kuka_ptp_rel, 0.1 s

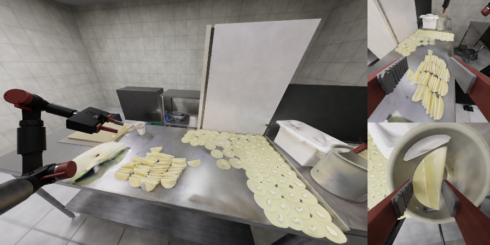R joints 31 24 -8 -34 82 100 -13, 434 -809 241, 20 -9 -98, -36 -93 1, 41. L joints -148 -69 81 -82 -87 117 42, 531 331 307, 11 -89 -43, -99 -13 1, 60. Torso joints 650. Base. Camera 100 2 583, 87 0 -50, 0 -100 0

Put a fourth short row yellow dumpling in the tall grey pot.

R: PTP_REL {A1 -3.00, A2 0.13, A3 0.35, A4 1.88, A5 0.65, A6 -1.75, A7 -0.38}
R: GRIP(39.2)
L: GRIP(60.1)
